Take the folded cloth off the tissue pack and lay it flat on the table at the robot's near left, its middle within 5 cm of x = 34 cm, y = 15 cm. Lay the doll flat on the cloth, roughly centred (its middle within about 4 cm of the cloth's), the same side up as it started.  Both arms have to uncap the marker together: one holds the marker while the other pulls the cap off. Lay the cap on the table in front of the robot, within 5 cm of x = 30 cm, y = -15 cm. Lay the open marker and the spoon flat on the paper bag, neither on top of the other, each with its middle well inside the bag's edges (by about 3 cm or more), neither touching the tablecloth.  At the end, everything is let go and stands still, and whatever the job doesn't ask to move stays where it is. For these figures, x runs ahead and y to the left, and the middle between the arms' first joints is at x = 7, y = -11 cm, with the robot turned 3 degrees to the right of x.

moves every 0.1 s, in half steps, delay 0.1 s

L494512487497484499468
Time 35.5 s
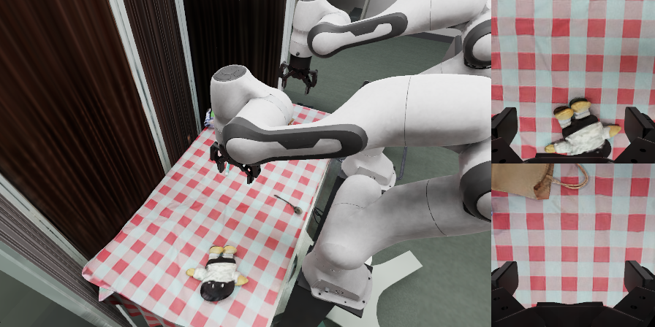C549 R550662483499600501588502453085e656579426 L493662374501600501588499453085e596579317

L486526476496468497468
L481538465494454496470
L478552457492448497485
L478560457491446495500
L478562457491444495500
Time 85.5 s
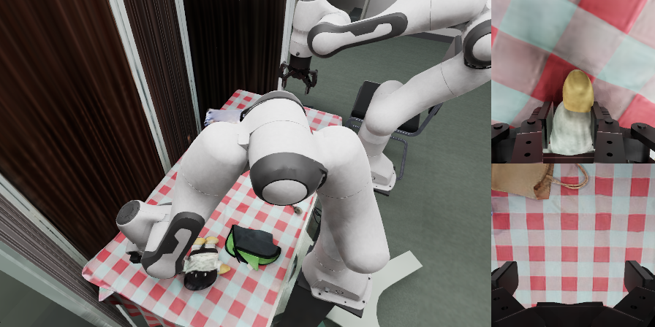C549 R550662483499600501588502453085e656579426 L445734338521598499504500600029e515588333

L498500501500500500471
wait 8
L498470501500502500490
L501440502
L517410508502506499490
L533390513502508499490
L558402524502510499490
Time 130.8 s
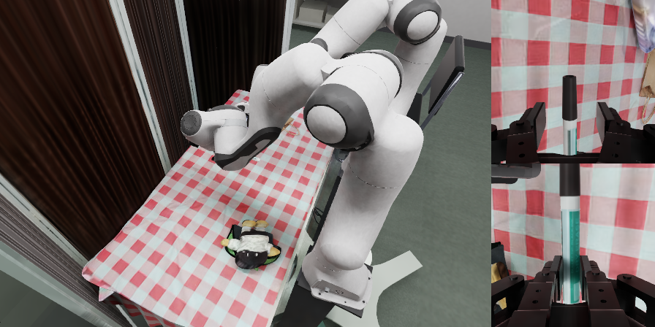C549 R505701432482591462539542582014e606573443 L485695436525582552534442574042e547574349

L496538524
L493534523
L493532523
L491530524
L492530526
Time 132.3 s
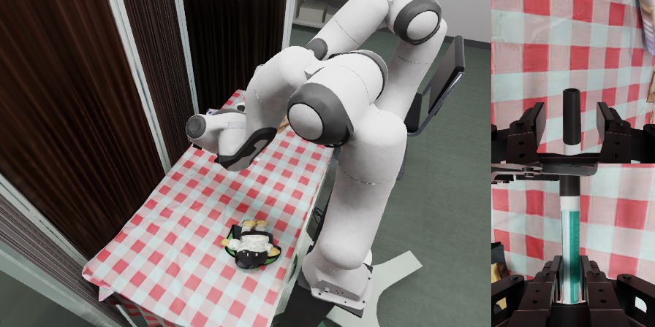C549 R505701432482591462539542582014e606573443 L486703441525582552535443574042e541576353

L496496497
L500494496
L502494495
L505496496
L505496497
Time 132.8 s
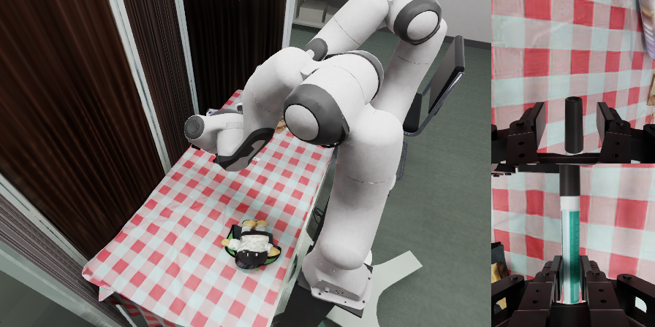C549 R505701432482591462539542582014e606573443 L485703441525582552535442574042e540577353

L505496497
L505496496
L505496496
L503496496
L505496496500500500460
L505496496500500500460
L505498496500500500460
L505500496500500500476
L505500496499500498487
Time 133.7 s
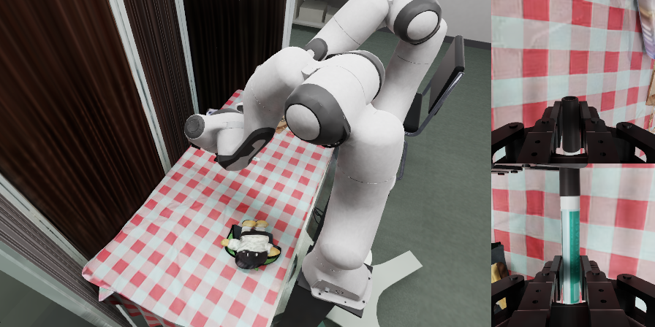C549 R505701432482591462539542582014e606573443 L485702441524582552535442574013e540577353

L505500496499500498487
L505500496499500498487
L505500496
L505500496
L505500497
L504500498
R497500504 L504500498
R497500504 L504500498
R497500504 L504500498
R497500504 L504500498
R497500504 L504500498
R497500504
R498500505
R498500505
R498500505
R498500505
R498500505
R498500505
R498500505
R505500502 L495500504
R511500499 L486500509
R516500497 L479500512
R521500497 L472500515
R524500495 L467500520
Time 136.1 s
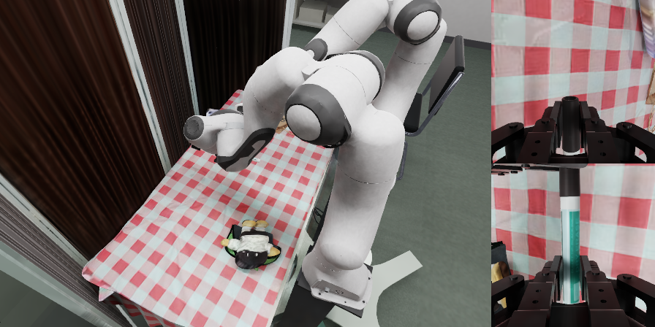C549 R505701431482590461539543582014e606573443 L485702440525581552534442574013e540577353

R529500495 L462500522
R532500494 L457500527
R538500491 L454502528
R540502492 L452502529
R541502489 L453502527
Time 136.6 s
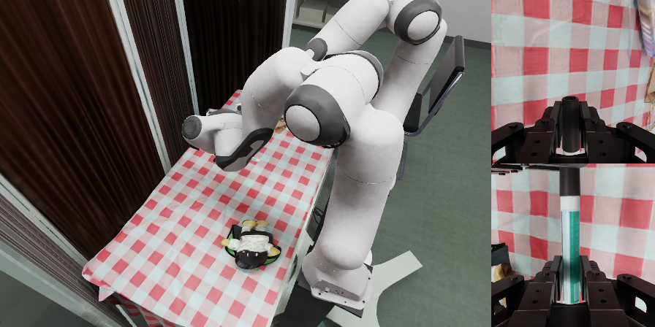C549 R504701431481590461539543581014e606572443 L484702441527581552534441573013e540577353

R541502489 L455504526
R541502489 L454504524
R541502489 L454504524498498505490
R541502489 L454502524498498505490
R540502490 L456502523
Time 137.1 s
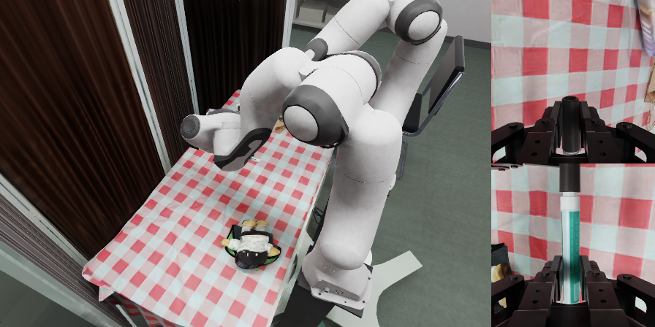C549 R506702431481590461539543581014e608572442 L483702442527581551535442574013e538578354

R528498494 L465504519
R513492499 L479506512
R496488500 L494508505
R487490500 L504506500
R488494497 L508502498
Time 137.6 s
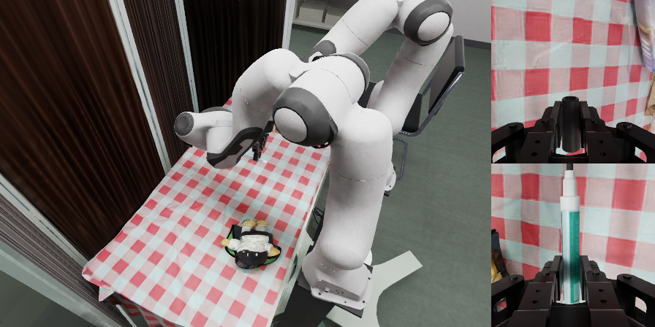C549 R511701430482591463538541583014e611572440 L478703444525582552535442574013e535579355

R490498498 L508498498
R490500498 L508496498
R490500498 L508496498
R492502497 L507498497
R495504498 L506498495
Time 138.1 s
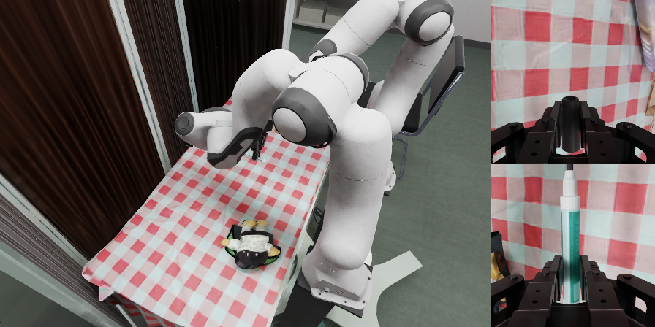C549 R510701430481591463538542583014e612572440 L478703445525582552535442574013e535579356

R496506497 L504498494
R497506499 L504498494
R497506499 L504496494
R498506501 L504496494
R498504501 L503496496
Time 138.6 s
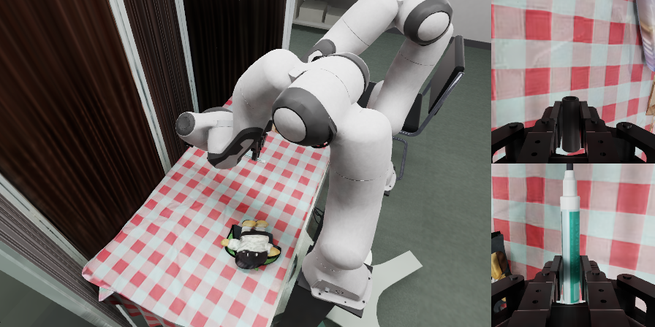C549 R510701430482591462538542582014e611572441 L478703444525582552535443574013e535579355

L501496497
hold
R500498504
R502498504
hold
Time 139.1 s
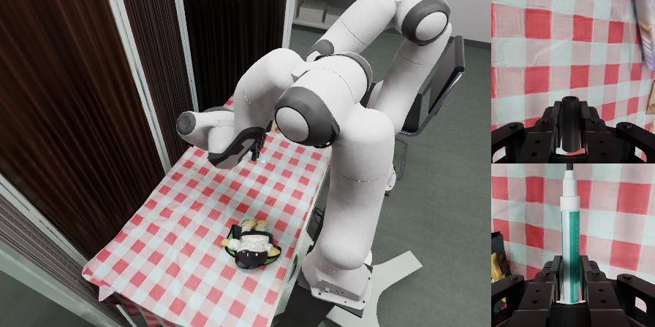C549 R509702430482591462539542582014e610572441 L479702444525582552535443574013e536579355

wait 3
R509498529504502498490
R517500556507504497490
R528500582511506495490
R536502596514506491490
R545502600515506491490
R541498573512502492490
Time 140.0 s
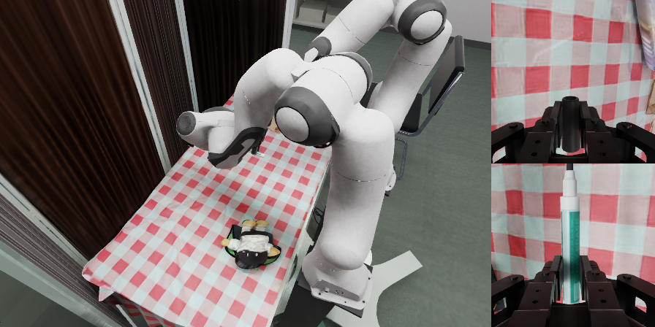C549 R510702441482592465543539581014e610572442 L479702444525582552535443574013e536579355

R542496571513502494490
R544494574514502493490
R546496584516502492490
R543494568514502493490
R543496573514502491490 L518502496496502502490
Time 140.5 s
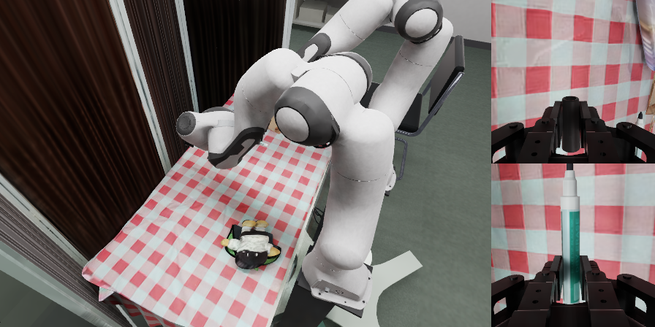C549 R515703458485595471548533581014e611572444 L479702444525582552535443574013e536579355

R545496576515502491490 L535504490494504505490
R546496584515504491490 L550504485490506507490
R539494568513502494490 L546500485490504507490
R539494570513502494490 L557494480487504510490
R539494574514502491490 L565492474485506511490
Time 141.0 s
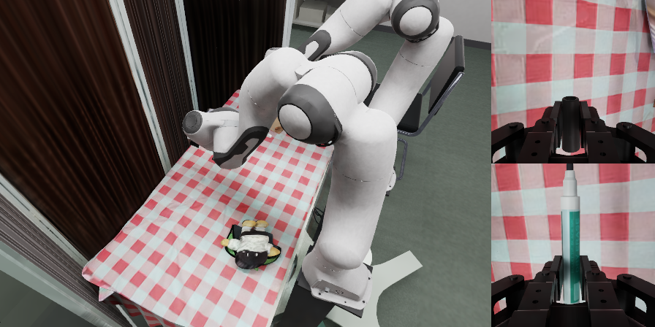C549 R519704471487596477552526581014e612572446 L484704443525584548538446575013e539578355

R542494584515504491490 L576492469484508514490
R534492568514502491490 L565492474488506512490
R531492571512502492490 L566492471486506513490
R529492575514502491490 L569494468484506514490
R531494585514504491490 L575496467483508515490
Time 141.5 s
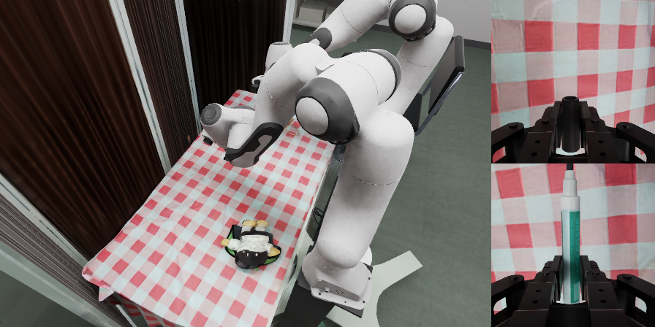C549 R526704486491598484556518581014e612572448 L496705439521590538544456578013e547575353

R524496570512502492490 L562496473488506512490
R525500572512502492490 L564496472488506512490
R523504578511502490490 L564496468486508513490
R526508587513502490490 L572498466483508515490
R519510573511502490490 L560496472486506513490
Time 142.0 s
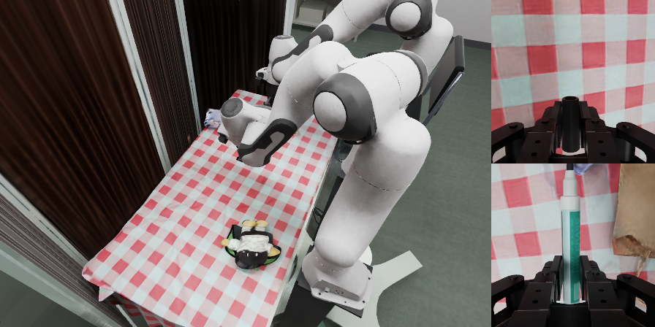C549 R531703500493599491560511579014e612572450 L509705435518594528550467580013e555573349

R517522574511502490490 L564496472486506513490
R516532576513504490490 L567496469487508515490
R518540585515504489490 L574498465485508516490
R510534568514502491490 L556496469489506514490
R505546557510500493490 L560498467487506515490
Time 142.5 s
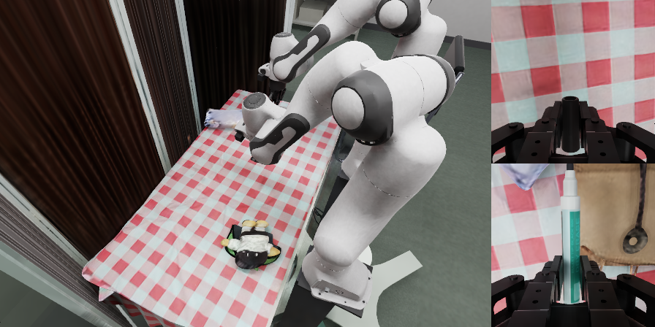C549 R536706514498600496564504577014e609573456 L522706432513597519556477580013e563572346

R501556548509498496490 L565500465485508516490
R500560542508498498490 L570502465485508516490
R498568534506498499490 L578514463481510516490
R497572526505496497490 L579524461478512519490
R494566520505494497490 L571528462477512517490
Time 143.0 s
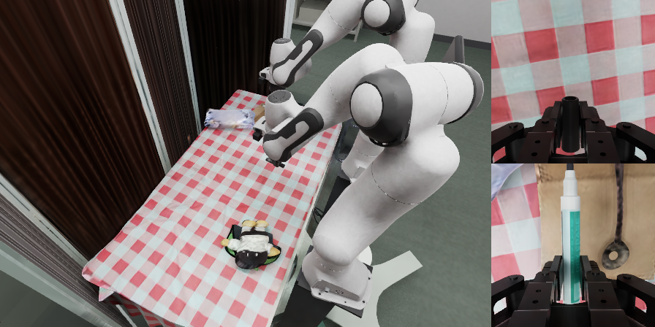C549 R538716519500600498565502576014e603576463 L535708427506600508561490578013e570571343

R492562515506494499490 L560546467484508512490
R491558513506494499490 L548560471489506510490
R492546511506494499490 L532560478494502505490
R492538511506496499490 L518572487
R492530511507496501490 L508576494
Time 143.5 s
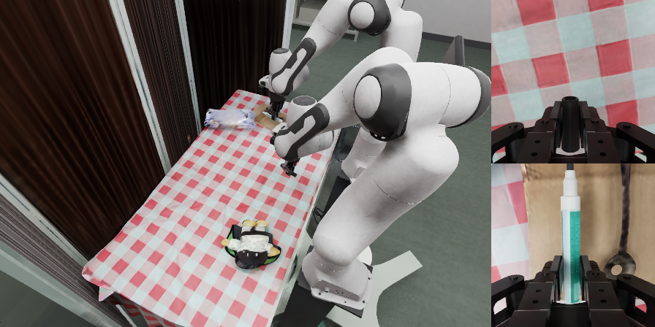C549 R538726520501600497565502576014e597579468 L545716422498600500565501576013e570572346

R492524511507496501490 L504568500
R492522511505496502490 L506564504501500493490
R493522508504496500490 L507556506501500493490
R491522509504496500490 L508548507502500495490
R491518509504496500490 L505536506502498495490
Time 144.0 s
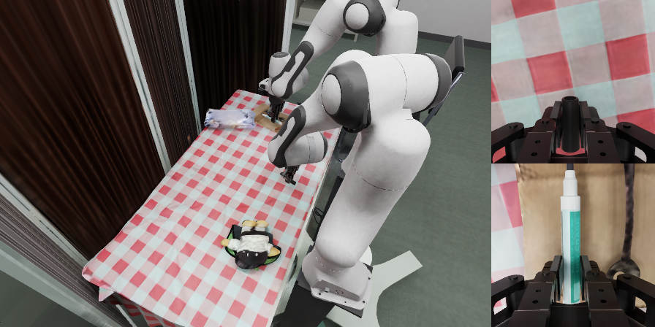C549 R538729520501600498565501576014e595581470 L545727421498600500565502576013e559574354

R491514509505496502490 L503530507502498495490
R491510509507496501490 L502526510
R493508508507496501490 L501524513
R493506508505496502490 L504524514
R493506508504494500490 L504524514
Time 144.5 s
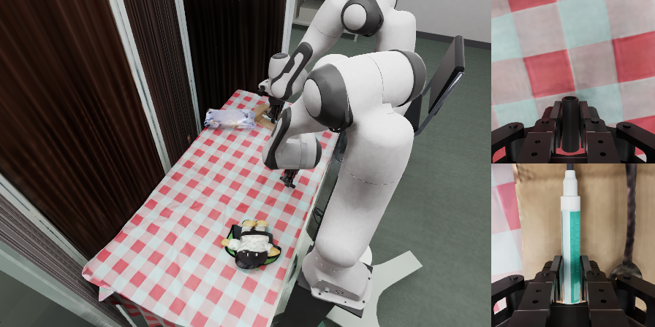C549 R537730521500600498565501576014e594581471 L545731421498600500565501576013e552575358

R495506504504496500490 L504526514
R497504504 L504520514
R496504502 L504516514
L504510514
L502508514
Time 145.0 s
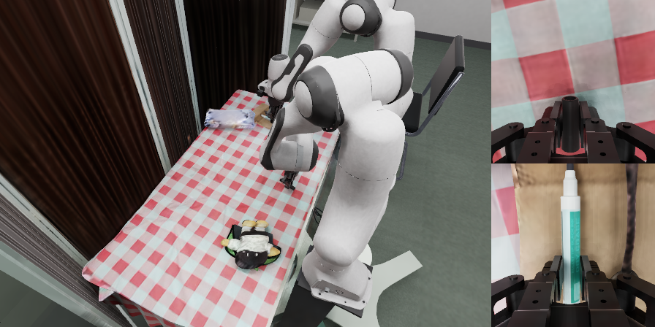C549 R537731521500600500563500577014e593582472 L545733421499600500564501576013e549577360

L502506514
L501506513
L503506512
L502506508
L502504504
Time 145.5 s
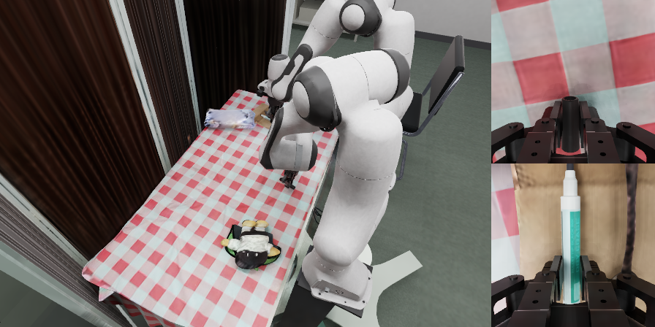C549 R537731521500600500564500577014e593582472 L545734422499600500565500576013e548577361

hold
hold
hold
hold
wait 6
R502498499500500500520 L497496499498500501523
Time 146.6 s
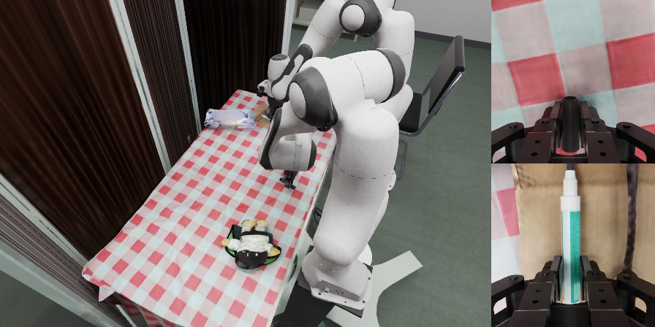C549 R537731521500600500564500577014e593582472 L546734423500600500564500576013e547578362

R502498499500500500520 L497496499498500501523
R502498499500500500520 L497496499498500501523
R502498499500500500511 L497496499498500501513
hold
hold
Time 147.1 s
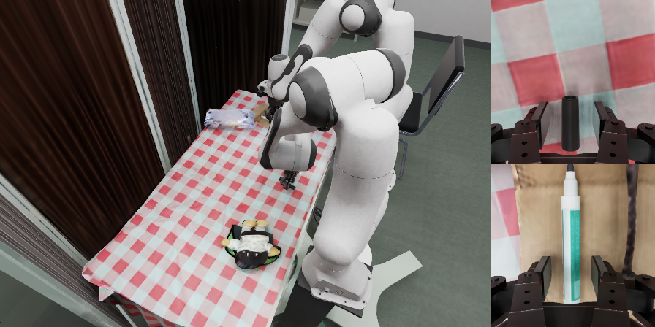C549 R537731521500600500564500577034e593582472 L545734423500600500564500576036e547578362

hold
hold
hold
hold
hold
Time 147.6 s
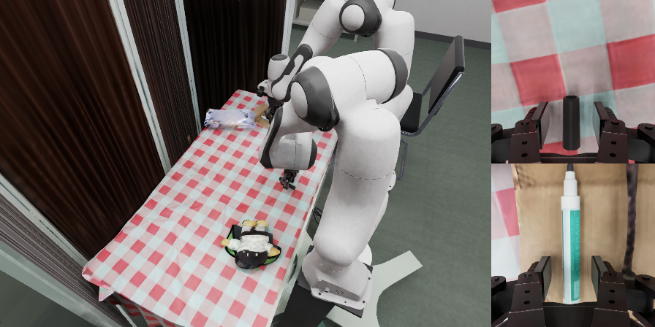C549 R537731521500600500564500577034e594582472 L545734423500600500564501577036e549577361

R502474499 L502474499
R502450499 L502446499
R502414499 L497406499
R503384496 L489376492501504506500
R503362496 L485354487502504510500e708476360
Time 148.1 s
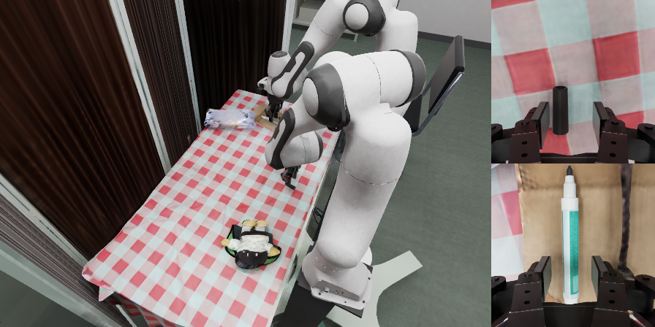C549 R536726522500600501564499577034e596580469 L547727424506600499563497577036e556575356

R502354495 L483340488504504514500
R503392492 L486378493504504514500
R502436490 L489424496505502511500
R501478488 L492470497504500505500
R501502488 L496498495
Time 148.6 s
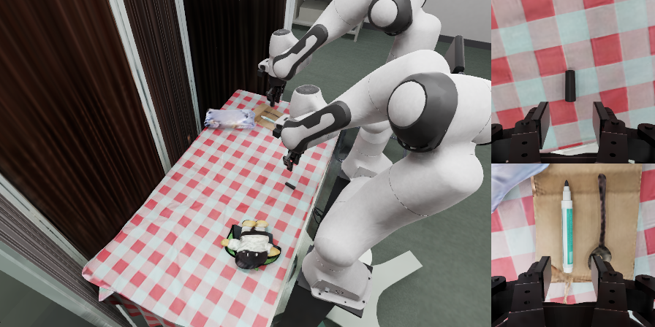C549 R536705523500600502564498577034e608574458 L546705423499600499565501576036e584573337

R502510486 L497512493
R499508489 L497512493
R497504493 L498510496
R496502495 L501508502
R496500500 L503504505
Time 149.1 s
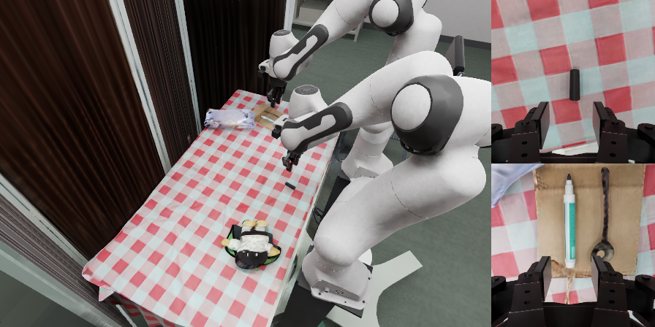C549 R537705521501600501564499577034e608573458 L545705422501600499564500576036e585573336

L502502508
R500500504 L500500504
R500500504
R500500504
hold
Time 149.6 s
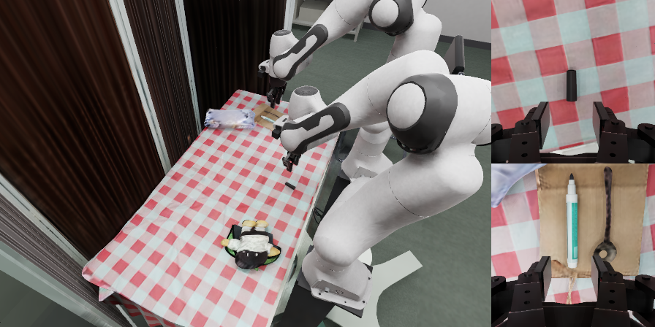C549 R537705521500600500564500577034e608573458 L545705422501600500565499576036e583573336

hold
hold
R496498502
hold
hold
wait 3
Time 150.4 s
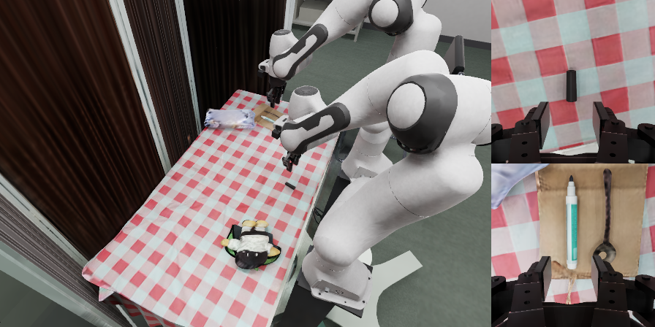C549 R537705521500600500563500577034e608573458 L545705422501600500565499576036e583573336

hold
hold
hold
hold
hold
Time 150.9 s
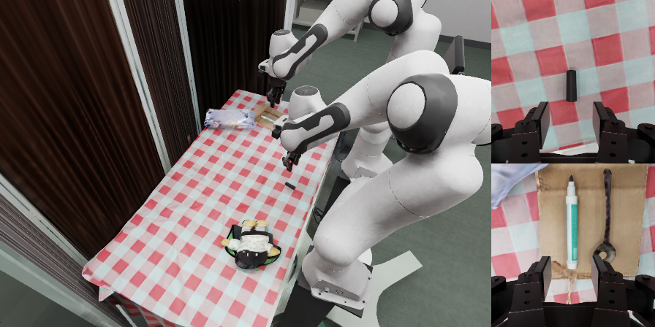C549 R537705521500600500563500577034e608573458 L545705422501600500565499576036e583573336

hold
hold
hold
hold
hold
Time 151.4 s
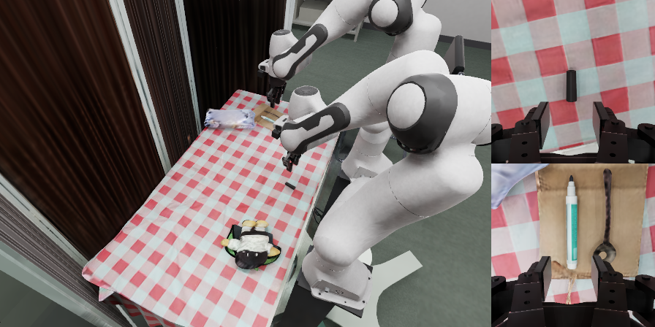C549 R537705521500600500563500577034e608573458 L545705422501600500565499576036e583573336

done
